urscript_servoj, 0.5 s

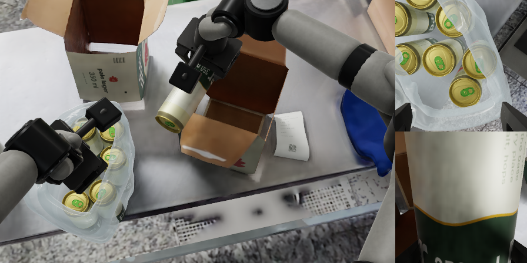R joints -87 37 -72 -80 1 -14 -76, 504 -85 310, 6 9 -99, 66 74 11, 56. L joints -120 55 -108 -111 80 47 -20, 362 168 308, 25 -11 -96, -81 -56 -15, 65. Camera -8 40 1100, 43 -10 -90, -22 -98 0
servoj([-1.5119, 0.6421, -1.2613, -1.4044, 0.0251, -0.2495, -1.3292]) # right
rq_move(97) # right
servoj([-2.1000, 0.9640, -1.8836, -1.9349, 1.3887, 0.8267, -0.3548]) # left
rq_move(71) # left

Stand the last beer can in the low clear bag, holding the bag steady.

servoj([-1.4598, 0.7026, -1.2317, -1.4568, 0.2739, -0.1597, -1.2895]) # right
rq_move(135) # right
servoj([-2.1687, 1.0650, -1.8808, -2.0316, 1.1789, 0.6043, -0.4597]) # left
rq_move(68) # left
